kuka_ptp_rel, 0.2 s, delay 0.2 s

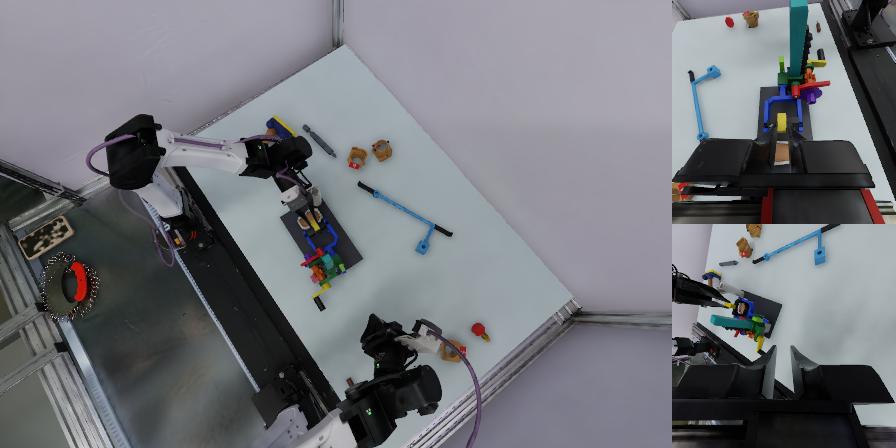R joints -11 65 52 -37 -43 -4, 280 -243 191, 59 57 -57, 35 -82 -46, 22. L joints -19 98 56 -12 64 55, 300 59 119, -4 -94 -35, -100 6 -6, 14. Camera 217 -169 955, 15 21 -97, 81 -59 0

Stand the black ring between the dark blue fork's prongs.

R: GRIP(22.9)
L: PTP_REL {A1 -4.57, A2 1.96, A3 6.67, A4 -7.25, A5 -9.07, A6 -0.90}
L: GRIP(0.0)
